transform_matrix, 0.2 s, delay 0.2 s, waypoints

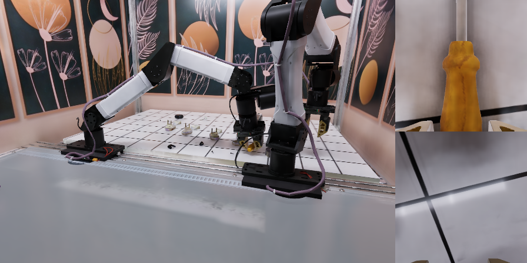R 180 -392 88, 0 -1 -100, -23 -97 1, 27. L 178 -208 22, 34 -13 -93, -8 -99 10, 23. Camera -599 -283 295, 91 32 -28, 33 -94 0
right matrix: 0.973 -0.230 -0.001 0.180 -0.230 -0.973 -0.007 -0.392 0.000 0.008 -1.000 0.088; gripper: 0.027
left matrix: 0.935 -0.081 0.345 0.178 -0.040 -0.991 -0.126 -0.208 0.352 0.104 -0.930 0.022; gripper: 0.023

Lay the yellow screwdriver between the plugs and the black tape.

right matrix: 0.973 -0.232 -0.006 0.180 -0.232 -0.973 -0.006 -0.392 -0.004 0.007 -1.000 0.088; gripper: 0.028
left matrix: 0.924 -0.083 0.373 0.183 -0.038 -0.991 -0.126 -0.210 0.380 0.102 -0.919 0.019; gripper: 0.000
